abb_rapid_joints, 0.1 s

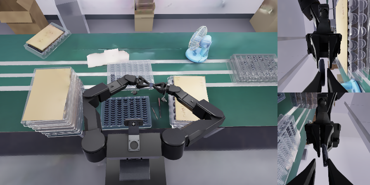R joints -56 57 80 -92 24 -20 -34, 456 -159 289, 31 95 0, -8 3 100, 20. L joints 68 -14 -90 64 -20 18 55, 466 -122 289, -30 -95 0, 8 -2 -100, 8. Camera -145 -7 1360, 46 -3 -89, -4 -100 1
T_ROB_R: MoveAbsJ [-55.9,56.7,80.0,-92.4,24.2,-20.5,-34.2], vmax, fine, tool0;
T_ROB_R: g_MoveTo 20.0;
T_ROB_L: MoveAbsJ [68.4,-14.1,-90.5,63.8,-19.7,18.0,54.5], vmax, fine, tool0;
T_ROB_L: g_MoveTo 7.9;

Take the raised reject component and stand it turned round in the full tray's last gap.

T_ROB_R: MoveAbsJ [-55.7,57.4,80.0,-92.5,24.0,-20.8,-34.7], vmax, fine, tool0;
T_ROB_R: g_MoveTo 21.1;
T_ROB_L: MoveAbsJ [68.4,-14.7,-90.4,63.9,-19.6,18.1,55.0], vmax, fine, tool0;
T_ROB_L: g_MoveTo 2.3;
